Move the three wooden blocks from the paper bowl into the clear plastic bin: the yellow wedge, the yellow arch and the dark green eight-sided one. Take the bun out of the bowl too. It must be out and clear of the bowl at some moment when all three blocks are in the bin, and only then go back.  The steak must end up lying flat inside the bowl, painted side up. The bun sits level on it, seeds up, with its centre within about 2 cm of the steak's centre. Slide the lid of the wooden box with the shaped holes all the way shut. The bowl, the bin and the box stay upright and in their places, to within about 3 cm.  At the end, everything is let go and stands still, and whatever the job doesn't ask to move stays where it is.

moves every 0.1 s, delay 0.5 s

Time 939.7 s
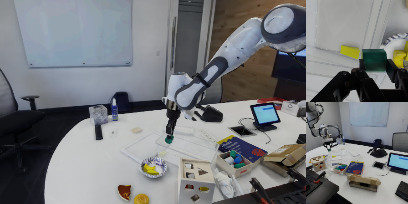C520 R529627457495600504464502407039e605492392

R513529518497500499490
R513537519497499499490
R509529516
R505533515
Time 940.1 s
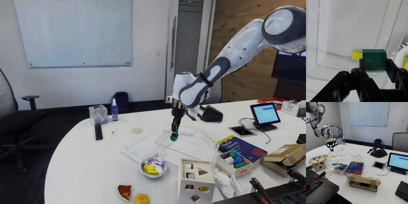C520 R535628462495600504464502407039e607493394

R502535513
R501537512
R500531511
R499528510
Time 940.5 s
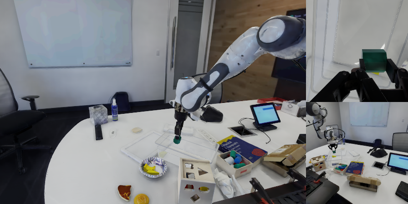C520 R541638467497600502464501407039e608500398

R497523510
R497520509
R497515509
R498513508
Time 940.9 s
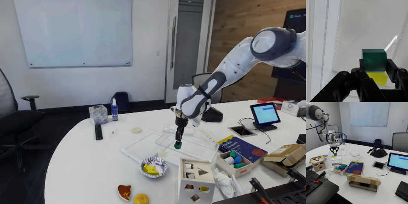C520 R543648468496600500464499407039e607507401

R499511508
R499510508
R500510508
R499507508
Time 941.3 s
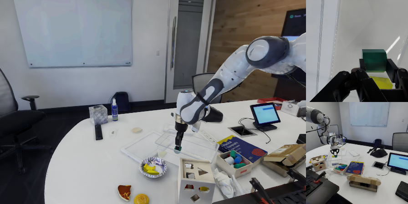C520 R542654468496600500464499407039e606513403

R499504508
R499501508
R500500507
R500499507
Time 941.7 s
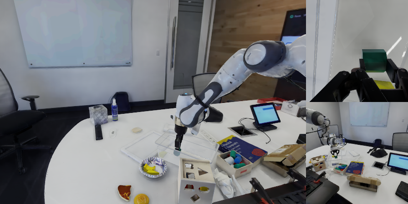C520 R542658468496600500464499407039e605516404

R500500506
R501501504
R501504502
R500506501
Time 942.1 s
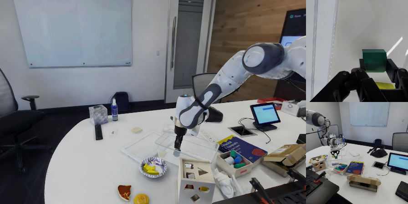C520 R542660469496600500464499407039e604518404

R501505500
R501503500
hold
hold
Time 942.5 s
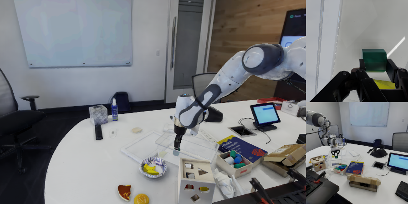C520 R542660471496600502465500406039e604518404

R501500499499500499514
R501500498499500499510
R501500498499500499510
R501500498499500499505
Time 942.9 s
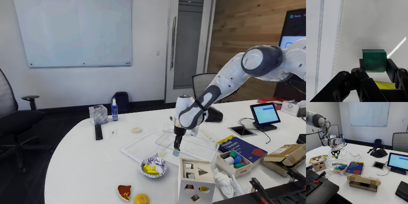C520 R541661471496600502465500406039e604520404

R501499498
hold
hold
hold
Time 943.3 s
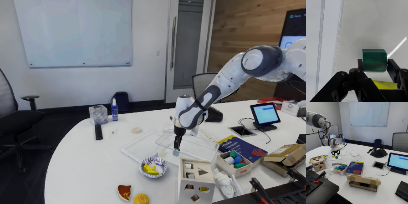C520 R542661471496600502465500406049e604520404

hold
hold
hold
hold
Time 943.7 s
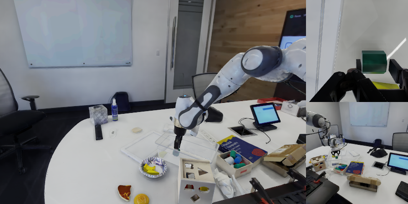C520 R542661471497600501465500406049e604519404

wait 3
R502489496
R505478492
R501459490
R499442488
R488431481
R479427475498502499500
R473442467498503498492
R470458463497504498492
R468473461497504498494
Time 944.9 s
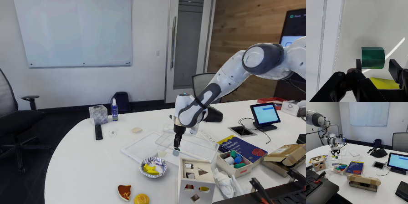C520 R540655471496600502466501406049e604515403

R478486469497504499500
R478494470498504499500
R476499471498504499500
R471500468498504499500
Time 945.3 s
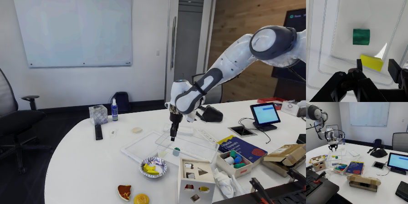C520 R532636467498600502468502405040e603504398

R477500474498504499500
R474504475498504499500
R472509476498505499500
R468514475499505499500
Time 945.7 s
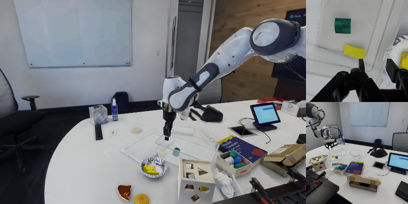C520 R524633459500600501468501405040e599501395

R473515481499505500500
R472522482499504500500
R473527484499504499500
R470532483499504499500
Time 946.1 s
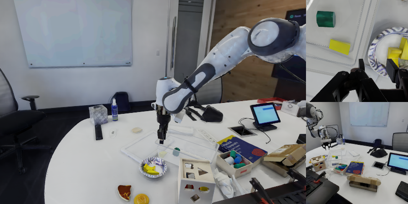C520 R515633450502600500468501405040e594502392

R476527487499504499500
R478533490499504499500
R483535494500504500500
R485536497500504500500
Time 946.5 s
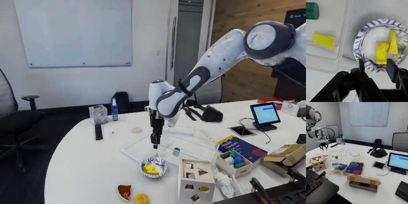C520 R507637442502600500468500405040e589505390

R487535498500504500500
R489527500500504501500
R491523502501504501500
R493520504501504501500
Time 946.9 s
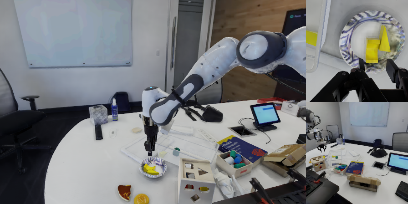C520 R501644437504600499468500405040e584512389

R494518504501504501500
R495518504501504501500
R495517503501504501500
R495515503501504501500
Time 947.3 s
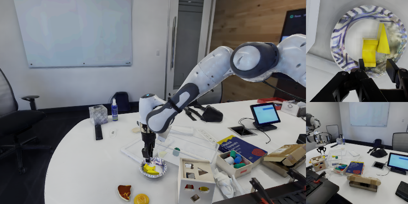C520 R499652435505600498468499405040e581518389

R495512503501504501500
R495509503501504502500
R495507503501503502500
R495506503501503502500
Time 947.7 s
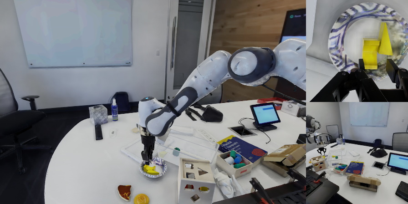C520 R499656436505600498467499405040e580521389

R495507503501503502500
R496507503501503501500
R495509503501503501500
R494510502501503502500
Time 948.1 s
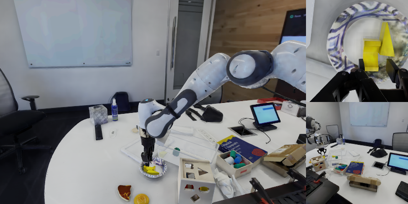C520 R499657436505600497467499406040e580523389

R494508501
R496505501
R497502501
R498500501
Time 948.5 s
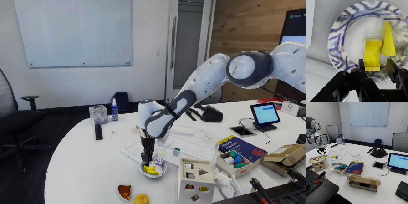C520 R499658436505600498466500406040e579524389

R498499501
R498500500
hold
hold
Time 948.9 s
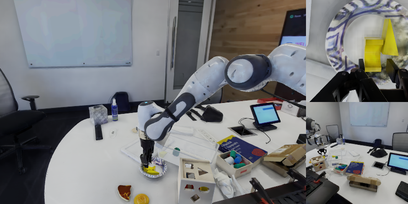C520 R498660436505600499465500406040e579526388

hold
hold
hold
hold
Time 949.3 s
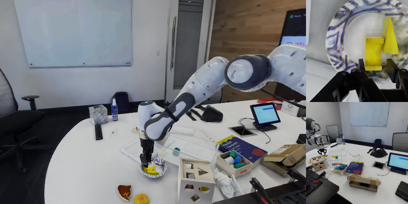C520 R497660437504600499464500407040e579526388

R501503500
R500506500500499500500
R500508500
R499509500
R499510501
R498509502
R498506503
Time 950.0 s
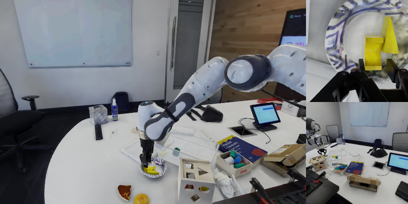C520 R497661437503600499464500407040e578527388

R498504503
R498501503
R498500502
R498500502
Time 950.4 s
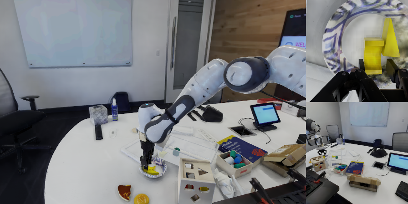C520 R498663436504600498464500407040e578528388

R498500502
R499500502
hold
hold
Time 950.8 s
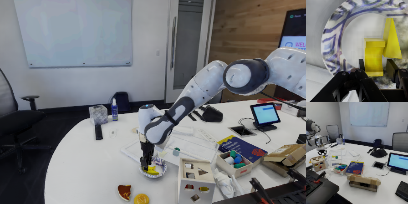C520 R497664436503600499464500407040e578529388

hold
hold
hold
R501500500499499499460
R501500500499499499460
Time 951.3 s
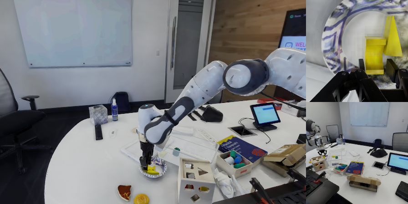C520 R497664437503600499464500407040e578530388

R501500499499500499462
R501500499499500499471
R502500498499500499471
R501500498499500499471
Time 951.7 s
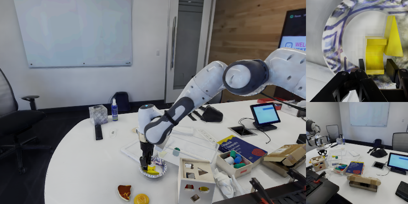C520 R497664437503600499465500406038e578530388

R501500498
hold
hold
hold
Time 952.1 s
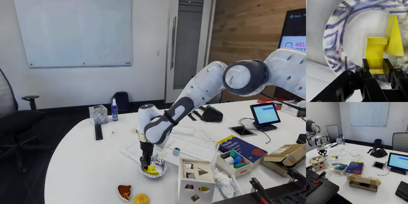C520 R497664437503600499465500406029e578530388

hold
hold
hold
hold
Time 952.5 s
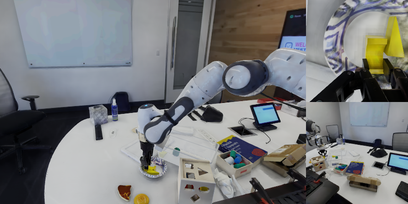C520 R497664437504600499465500406028e578530388

R503489496
R507479494
R511459496
R516440499
R528425504
R539419506
R538438502
R550445501
R559452501
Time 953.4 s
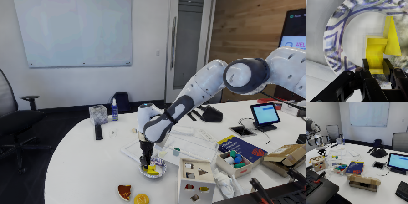C520 R496660437503600498465500406028e579525388

R564460501
R565464502
R562468501
R546475498
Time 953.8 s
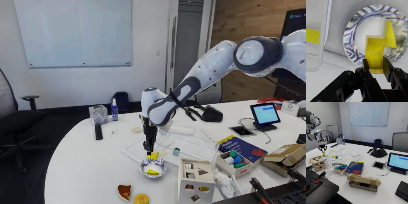C520 R503641441503600499465500406028e585510389

R544480498
R545484499502500502490
R550486501502500503490
R542487501502501503490
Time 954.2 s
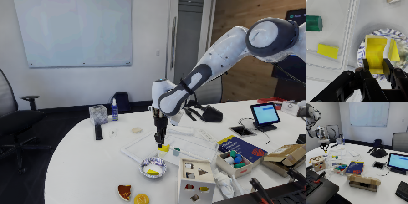C520 R519633445506600497465499406028e593499389

R545490502502501502490
R546492503502501502490
R550495504503500502490
R542495503503500502490
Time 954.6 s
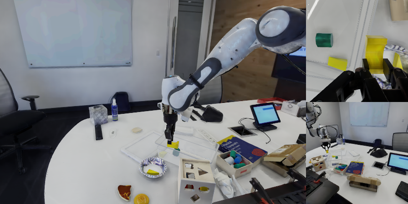C520 R530630446506600496465499406028e599493389

R543500504503500502490
R544504504503500502490
R548508505503500502490
R540505504503500502490
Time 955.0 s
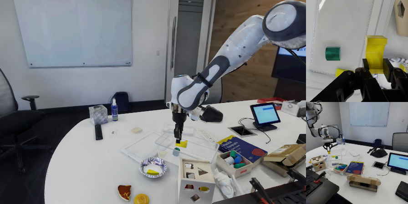C520 R541630448506600496465498406028e605489390

R537510504504500501490
R535516504504500501490
R536524505504500501490
R529521504504500501490
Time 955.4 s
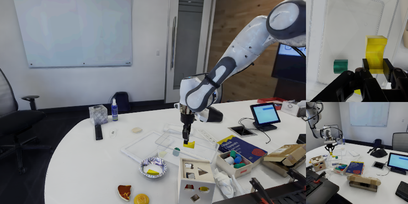C520 R552634450505600495465497406028e609488391

R524529505504499502490
R520534505504499502490
R518538505504499501490
R514531505503499501490
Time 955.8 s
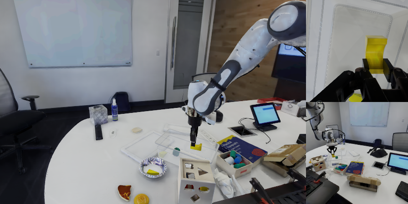C520 R562638451505600495464497407028e612489393

R510528507504499501490
R505524508504498501490
R503521509504498501490
R503517508504499501490
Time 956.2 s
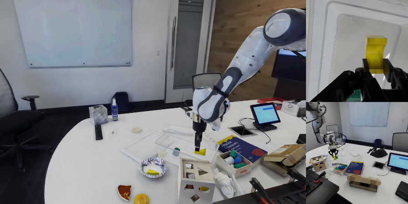C520 R568648451505600495464497407028e612494396

R502514508504499501490
R502511508505499501490
R502510507505498501490
R503509507505498500490
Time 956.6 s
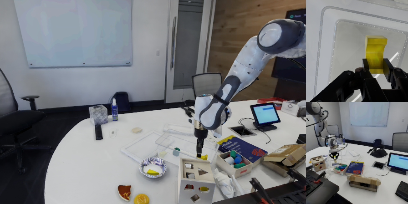C520 R570656451504600494464496407028e611499399

R503506506504499500490
R503503507504499500490
R502501507504499501490
R503499507504499501490
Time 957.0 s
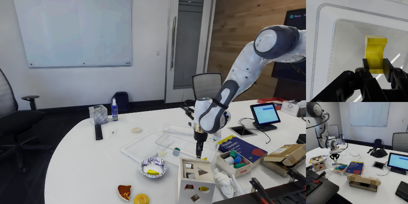C520 R570661452504600495463496407028e611503401

R503499506504499501490
R503499506504499501490
R503499504504499500490
R502502502
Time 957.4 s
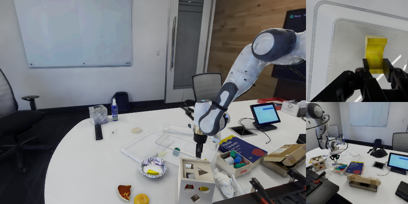C520 R570663452504600495464496407028e610505401

R500504500
R499504498
R499502498
hold
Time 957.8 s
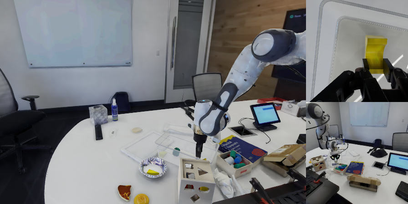C520 R570663454504600497465499406028e610505402

hold
R500500500500502500514
R500500500500502500510
R499500500500502500510
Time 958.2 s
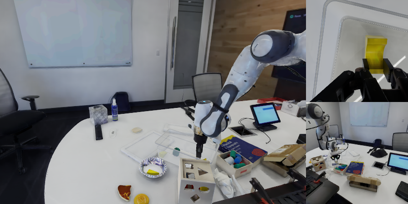C520 R571664454504600498467500406028e609506402

hold
hold
hold
hold
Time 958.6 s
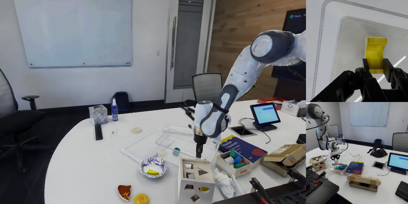C520 R571664454504600498466500406034e609506402

hold
hold
hold
hold
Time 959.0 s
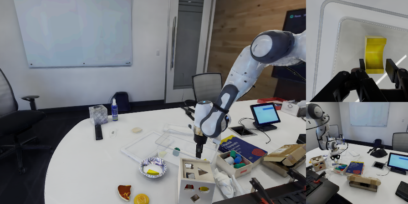C520 R571664454504600498465500406039e609505402

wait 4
R502489497
R503479493
R500458493
R497439491
R486426487499499499500
R478420481497498497500
R472432475497498497490
R469447471496498497490
R469462469496498497492
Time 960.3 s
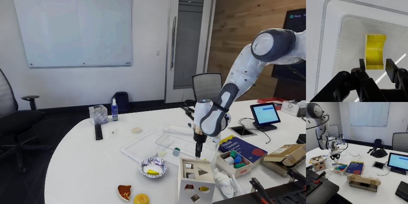C520 R569659455503600500465501406039e610501400

R479477473496499497500
R477484474496499497500
R474488475496498497500
R467489475496498497500
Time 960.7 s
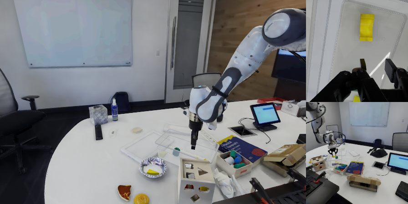C520 R558639453503600502469503405029e610491393

R473489480496499497500
R470494480496499497500
R467499480496498497500
R462503479496498497500
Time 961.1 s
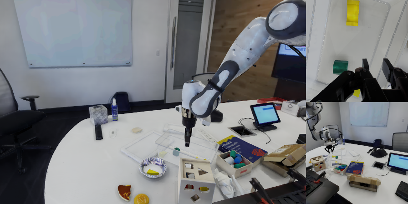C520 R549635447505600501472502404028e606488389

R469505482496499497500
R468510482496499497500
R467513483496499497500
R463516482496498497500
